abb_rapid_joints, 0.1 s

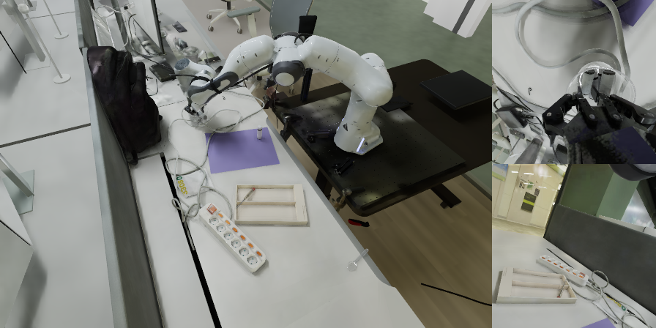R joints -29 66 -16 -61 1 125 34, 561 -522 42, -18 -20 -96, 93 30 -23, 31. Camera 826 691 1018, -26 -60 -75, -92 40 0
MoveAbsJ [-28.6,65.8,-16.5,-61.2,1.0,124.9,34.4], vmax, fine, tool0;
g_MoveTo 30.9;

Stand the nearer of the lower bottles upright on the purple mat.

MoveAbsJ [-28.4,67.1,-16.6,-60.9,0.9,126.0,34.9], vmax, fine, tool0;
g_MoveTo 31.5;
